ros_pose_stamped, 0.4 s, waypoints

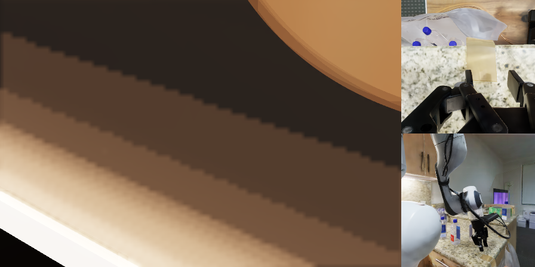R 424 -20 64, 7 -23 -97, -100 1 -7, 48. Camera -23 871 741, 40 -67 -63, -86 -51 0
pose: {position: {x: 0.4243, y: -0.0199, z: 0.0643}, orientation: {x: 0.695, y: -0.709, z: 0.107, w: 0.059}}
gripper: {position: 0.0475}

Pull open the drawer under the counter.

pose: {position: {x: 0.3735, y: 0.0374, z: 0.0692}, orientation: {x: 0.690, y: -0.709, z: 0.133, w: 0.059}}
gripper: {position: 0.0430}
